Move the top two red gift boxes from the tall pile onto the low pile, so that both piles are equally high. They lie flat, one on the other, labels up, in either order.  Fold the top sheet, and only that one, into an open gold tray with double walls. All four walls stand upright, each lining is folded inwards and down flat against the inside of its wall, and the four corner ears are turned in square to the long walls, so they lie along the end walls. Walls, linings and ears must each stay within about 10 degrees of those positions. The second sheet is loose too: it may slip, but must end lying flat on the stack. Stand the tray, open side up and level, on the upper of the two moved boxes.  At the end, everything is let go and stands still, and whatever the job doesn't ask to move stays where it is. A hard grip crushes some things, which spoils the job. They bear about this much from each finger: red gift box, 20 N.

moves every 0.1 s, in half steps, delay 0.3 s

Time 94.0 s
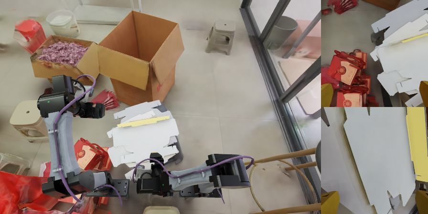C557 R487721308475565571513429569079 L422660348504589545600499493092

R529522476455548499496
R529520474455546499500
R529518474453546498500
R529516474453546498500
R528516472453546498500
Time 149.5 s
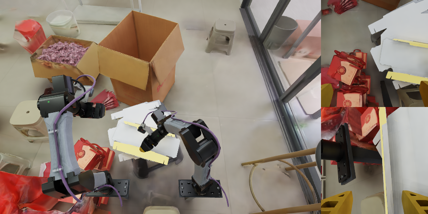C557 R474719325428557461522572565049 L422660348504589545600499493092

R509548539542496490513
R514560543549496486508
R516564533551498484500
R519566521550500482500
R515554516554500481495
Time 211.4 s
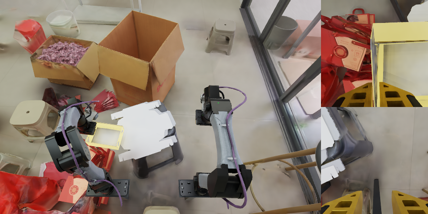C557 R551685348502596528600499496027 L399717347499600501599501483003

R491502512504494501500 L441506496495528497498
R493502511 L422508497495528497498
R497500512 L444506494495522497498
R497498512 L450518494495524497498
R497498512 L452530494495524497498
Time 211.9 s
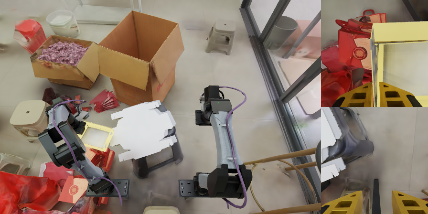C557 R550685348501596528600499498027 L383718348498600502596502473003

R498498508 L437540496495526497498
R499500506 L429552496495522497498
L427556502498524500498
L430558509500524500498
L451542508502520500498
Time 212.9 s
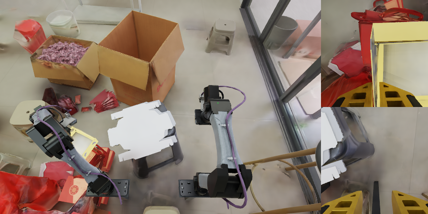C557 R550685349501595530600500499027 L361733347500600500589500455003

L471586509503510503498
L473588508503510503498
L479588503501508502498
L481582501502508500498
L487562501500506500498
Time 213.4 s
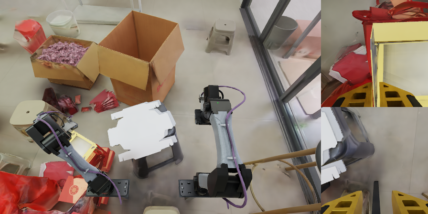C557 R550685349501595530600500499027 L356747348501600499587499451003

L489552501
L491544504
L491540504
L494538500
L496530499
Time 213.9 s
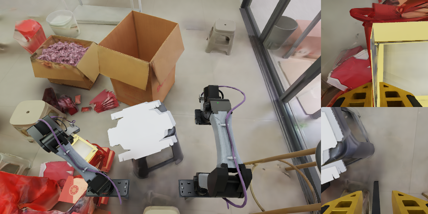C557 R550685349501596530600500499027 L353760348501600500586499449003

L496526499
L496526499
L499530498
L501532496
L501530494
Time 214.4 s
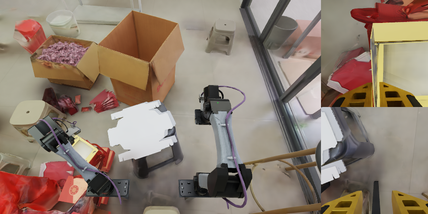C557 R550685349501596530600500499027 L352764349500600500586500449003

L501524494
L501520494
L503516495
L503516495
L503516495
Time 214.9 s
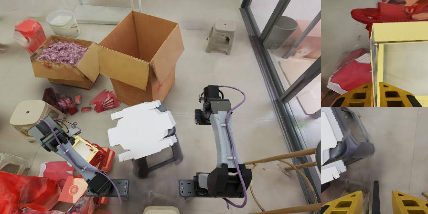C557 R550685349501596530600500499027 L352767349500600500586501449003

L503516495
L503514495
L501508496
hold
hold
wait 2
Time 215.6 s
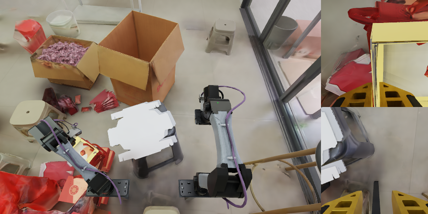C557 R550685349501596530600500499027 L352769348500600500586500448003

hold
L500502500500500500514
L502502500500500500508
L502502500500500500505
L500500500
hold
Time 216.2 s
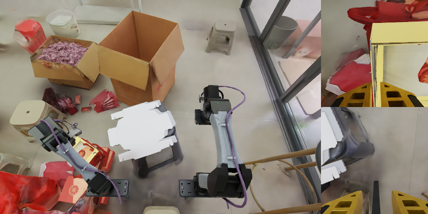C557 R550685349501596530600500499027 L352769348500600500585500448009

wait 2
L500498500500500500509
L500496500500500500509
L500478500500500500508
L500460500
L502434500
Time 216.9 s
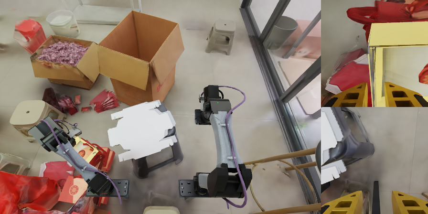C557 R550685349501596530600500499027 L352769348500600500585500448017

L502408500
L506374508
L512350517
L525338525503500503508
L539336526501500502508
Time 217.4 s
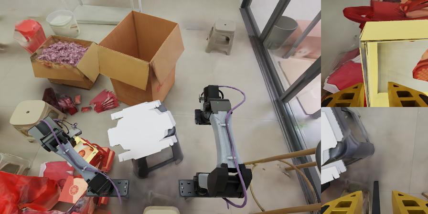C557 R550685349501596530600500499027 L353766347502600498585497448022

L555340528500500500510
L560342523499498498506
L559342519497496497508
L558342515497494497505
L548380504497494497500
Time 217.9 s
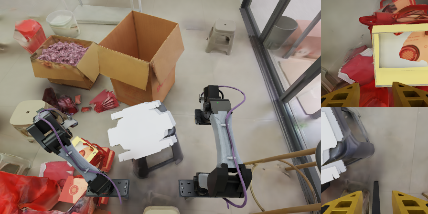C557 R550685349501596530600500499027 L356741353499600501584502446033

L539420491497494497500
L529454483495494495500
L522468485497494497500
L517468490
L514468493
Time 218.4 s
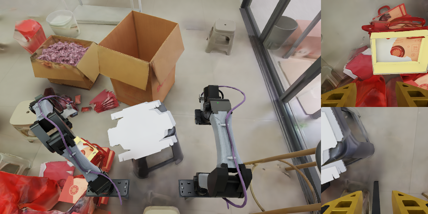C557 R550685349501596530600500499027 L362723357499600501584501446039

L512468495
L507474496
L505486497
hold
L502506500
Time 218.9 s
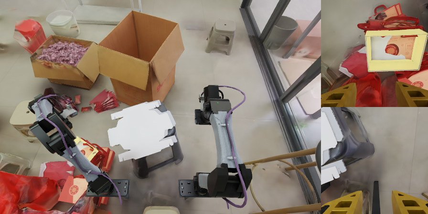C557 R550685349501595530600500499027 L364720356500600500585500448039

L500506500
L500506500
L500506500
L500506500
L500506500
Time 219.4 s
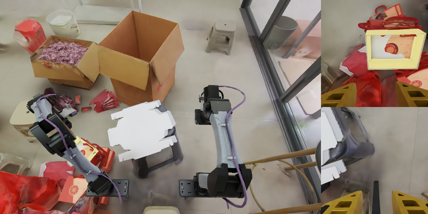C557 R550685349501595530600500499027 L364718355500600500586501448039

L500506500
L500506500
L500506500
L500506500
L500506500
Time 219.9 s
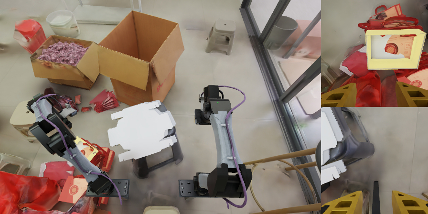C557 R550685349501595530600500499027 L364718355500600500586501448039

L500504500
L500504502
L500504502
hold
hold
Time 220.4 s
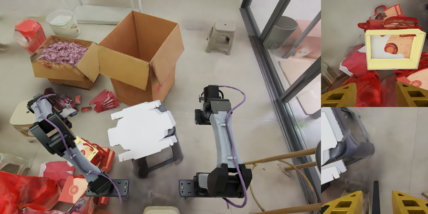C557 R550685349501595530600500499027 L364718355500600500586500448039

hold
hold
hold
hold
hold
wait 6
done
